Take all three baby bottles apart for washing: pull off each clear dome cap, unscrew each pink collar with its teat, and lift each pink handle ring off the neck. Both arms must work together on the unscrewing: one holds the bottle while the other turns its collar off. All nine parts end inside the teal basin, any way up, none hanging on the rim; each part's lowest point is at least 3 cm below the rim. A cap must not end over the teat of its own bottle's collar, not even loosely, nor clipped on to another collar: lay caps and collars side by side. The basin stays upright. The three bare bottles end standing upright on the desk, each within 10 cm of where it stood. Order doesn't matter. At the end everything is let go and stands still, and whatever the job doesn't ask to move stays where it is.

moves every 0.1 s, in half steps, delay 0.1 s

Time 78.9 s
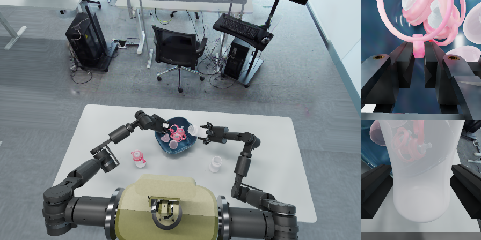C558 R533787402438565544520459589064e575763302 L483806418542588523486532406011e399736346

L506510504
L502504502500500500519
L500498500500500500519
L494488496500500500515
L490480495
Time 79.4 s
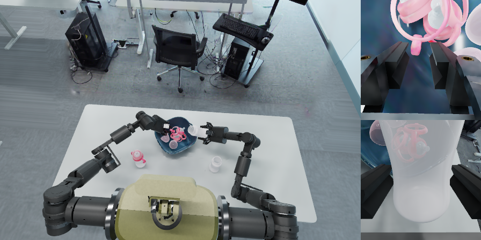C558 R533787402438565544520459589064e575763302 L484808418542588523485532406026e400736346

L488476495500500500540
L487476493500498500540
L492486497500498500540
L496498500500500502521
L500502500500500500510
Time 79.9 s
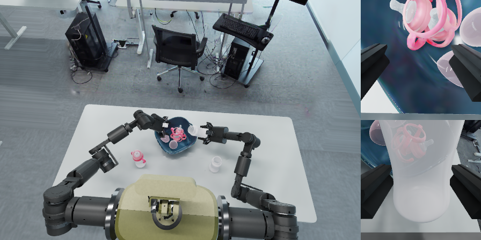C558 R533787402438565544520459589064e575763302 L483803417542588524486532406071e397736346

hold
hold
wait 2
L500496496498500498500e498502498
L499486484489500491500e492508495
L500472470482498479500e483518487
